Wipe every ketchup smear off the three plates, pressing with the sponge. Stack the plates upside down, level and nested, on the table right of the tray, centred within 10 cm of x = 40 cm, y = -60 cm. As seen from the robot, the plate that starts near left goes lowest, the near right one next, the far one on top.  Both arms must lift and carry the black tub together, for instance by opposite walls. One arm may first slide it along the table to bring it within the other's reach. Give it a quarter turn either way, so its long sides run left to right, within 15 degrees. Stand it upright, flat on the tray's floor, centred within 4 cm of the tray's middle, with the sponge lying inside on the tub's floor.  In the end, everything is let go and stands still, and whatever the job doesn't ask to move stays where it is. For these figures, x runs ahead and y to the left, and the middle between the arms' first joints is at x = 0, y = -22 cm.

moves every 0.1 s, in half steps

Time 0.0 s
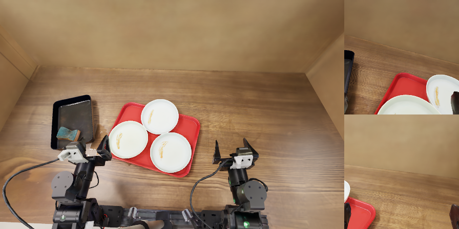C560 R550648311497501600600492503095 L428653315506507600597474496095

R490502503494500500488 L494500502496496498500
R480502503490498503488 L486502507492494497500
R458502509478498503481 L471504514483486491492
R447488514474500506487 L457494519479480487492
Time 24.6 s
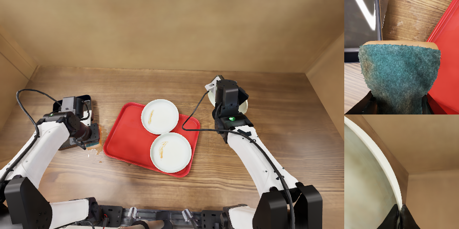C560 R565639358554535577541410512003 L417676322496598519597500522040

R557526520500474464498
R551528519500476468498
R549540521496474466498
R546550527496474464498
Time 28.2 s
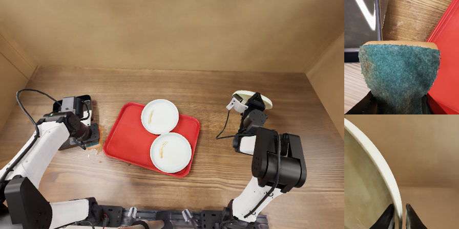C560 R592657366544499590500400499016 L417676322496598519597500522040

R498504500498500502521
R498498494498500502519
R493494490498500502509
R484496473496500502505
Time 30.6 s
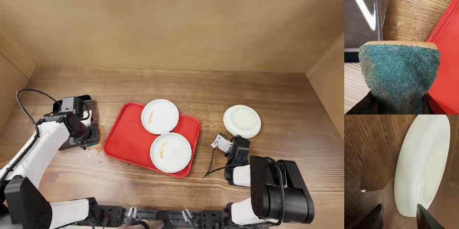C560 R574693327536557573525418552032 L417676322496598520597500522040

R476382464502520532500
R483378489512520527500
R491382517521518521500
R493426518517512515500
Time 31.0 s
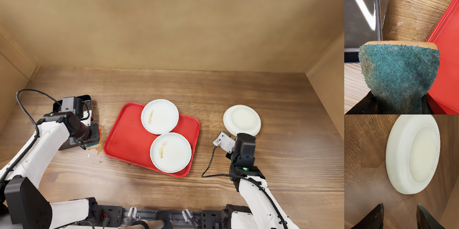C560 R572680321534564569539424551032 L417676322496598520597500522040

R495456514513508509500
R495468514510504505500
R495470514508504503500
R495468514508502501500
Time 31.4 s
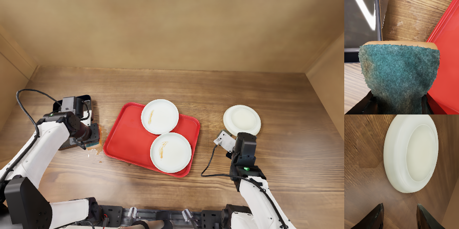C560 R571679321534564569542424550032 L417676322496598520597500522040

R495468514508502501500
R499472512508502501500
R500484506
R500494502
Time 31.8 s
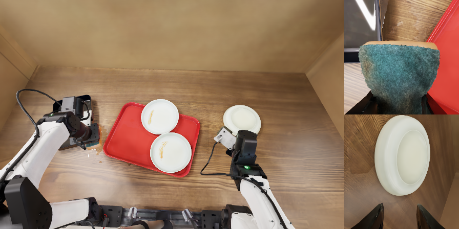C560 R571676323534562571543423547032 L417676322496598520597500522040

hold
hold
hold
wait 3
R496494498498504502500
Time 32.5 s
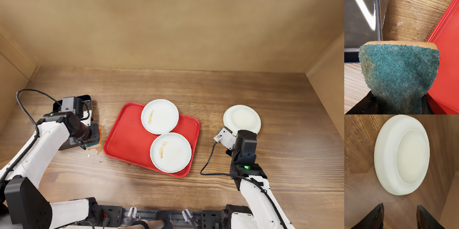C560 R571676323534563570544423547032 L417676322496598520597500522040

R490488499497506508500
R478474499495516518500
R470464500494524526500
R462458499494532532495
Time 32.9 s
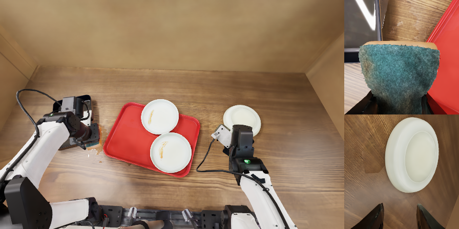C560 R566672321532571562552432551030 L417676322496598520597500522040

R460458497494538536495
R453470493493542539500
R451480491491542539500
R447490490489544541500
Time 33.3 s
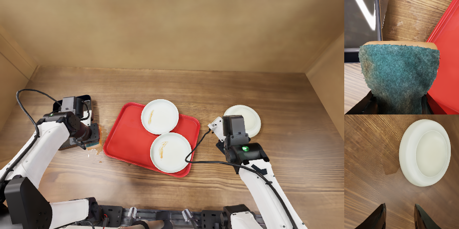C560 R557666318528582550571447546027 L417676322496598520597500522040

R445494488489544541500
R441500488489544543500
R435506484487542545500
R433514482485542545500
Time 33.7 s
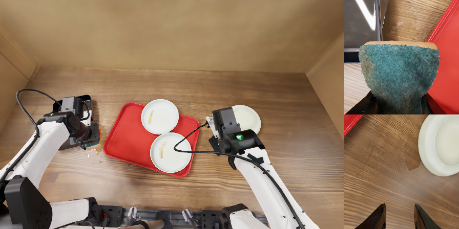C560 R548663315521590538587465533027 L417676322496598520597500522040

R429520481483540545500
R428526479483540545500
R428528477481540547500
R430534475479540547500
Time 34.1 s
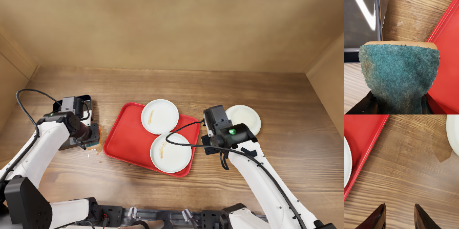C560 R538665312509595529597486518027 L417676322496598520597500522040

R430538477479538546500
R432546474477536546500
R436554472475536546500
R444564472473534544500
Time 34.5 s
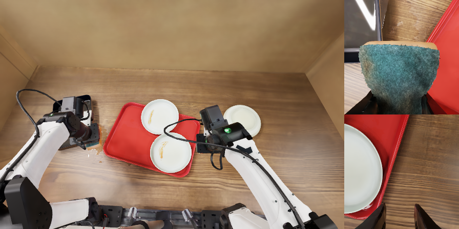C560 R529669310493597523600508500027 L417676322496598520597500522040

R454572467471530540500
R464564470472524532500
R474558474474522528500
R480554477478518524500
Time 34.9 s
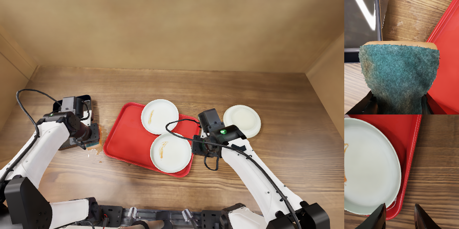C560 R523675309480596517597523487027 L417676322496598520597500522040

R488552477479516519500
R490548477481514517500
R493544478481512515500
R497538480483508511500
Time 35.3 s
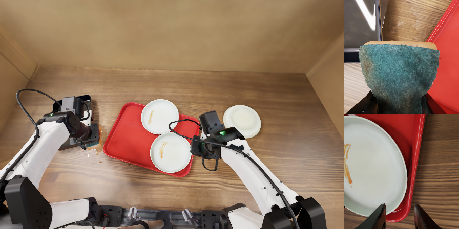C560 R521678308474595515594529480027 L417676322496598520597500522040

R499540482485508511500
R499542482485510513500
R501542480485510511500
R501538478485506509500
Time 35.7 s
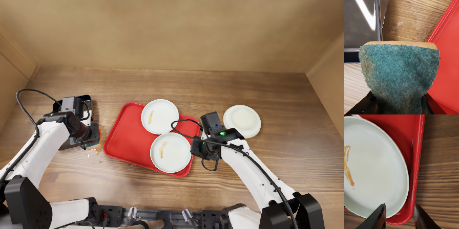C560 R521680308470594514591533476027 L417676322496598520597500522040

R501532480486504507500
R503530482488502505500
R505528482488502503500
R505528482488502503500
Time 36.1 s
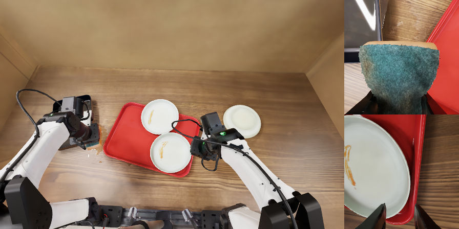C560 R520680308469594513591534475027 L417676322496598520597500522040

R505528482488502503500
R503522486492500503500
R501512492
R500504498
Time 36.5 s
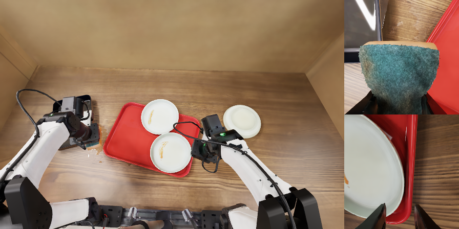C560 R521683306468594510590534473027 L417676322496598520597500522040

hold
hold
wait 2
R498508500 L512500499500506498500
R494514500 L526498498500512498500
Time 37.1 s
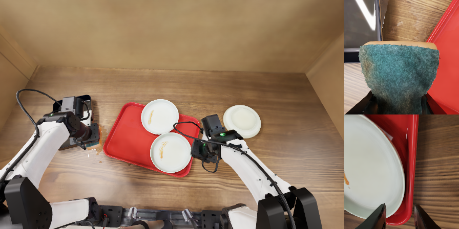C560 R521684306467594510590534473027 L417676322496598520598500522040

R488528501 L552498497500524500500
R482536501 L576498493500536500500
R484528497 L562498492500530500500
R485528493 L561498488500530500500
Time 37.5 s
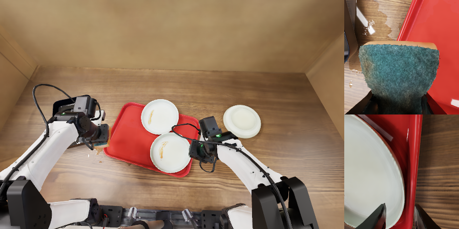C560 R519689307467594510590535473027 L427676323498598520600500507040

R486530497 L571498487500534500500
R486530497 L569498487500534500500
R487528493 L569500485500536500500
R490524497 L575500487500538500500
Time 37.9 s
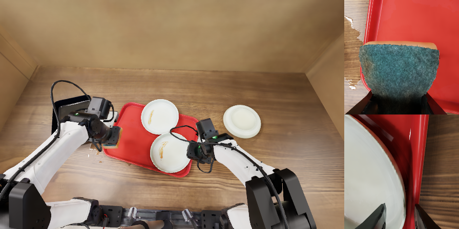C560 R517693308467594510590535473027 L439676322502598520599500489040

R492520497 L567500489500534500500
R492522495 L572502493500536498500
R493524490 L578504497500538498500
R495524488494500496500 L572502499502534498500
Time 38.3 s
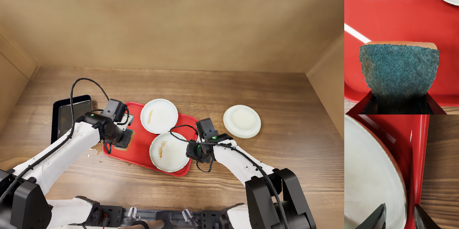C560 R516693309465593512589537473027 L450677320505598518595501470040

R495524486494500496500 L576502499502536498500
R497524484494500496500 L580502499502538498500
R497524484494500494500 L572502499502536498500
R499526484492500495500 L574504499500536498500
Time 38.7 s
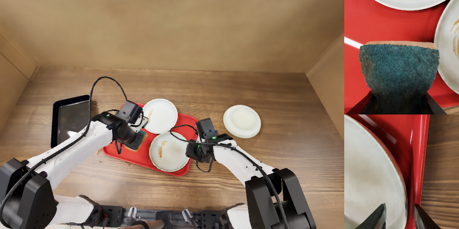C560 R516693309465593513589538473027 L462678319508598517588501453040

R499526484492500495500 L580504499502540498500
R499526482492500495500 L576504499502536498500
R499526484492500495500 L576506495500538498500
R499526484492500495500 L578506497500538498500
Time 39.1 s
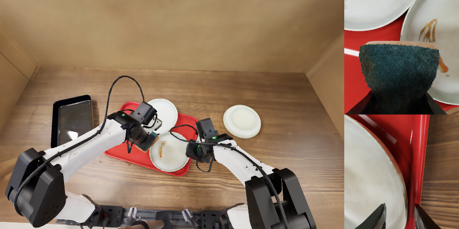C560 R516693309465593513589538473027 L473679319511598515578501438040

R499526484492500495500 L574508497500536498500
R499526484492500495500 L566508496502534496500
R499526484492500495500 L556506496502530496500
R499526484492500495500 L550504497500526498500
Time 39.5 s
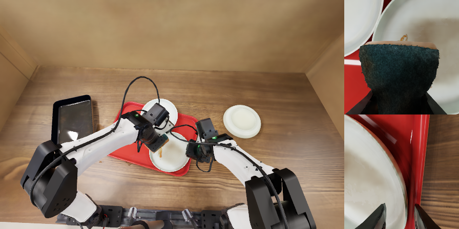C560 R516693309465593513589538473027 L483681319514598513568501427040

R499526484492500495500 L544502497500522498500
R499526484492500495500 L536502498500520498500
R499526484492500495500 L528502496500516498500
R499526484492500495500 L526502496500514498500
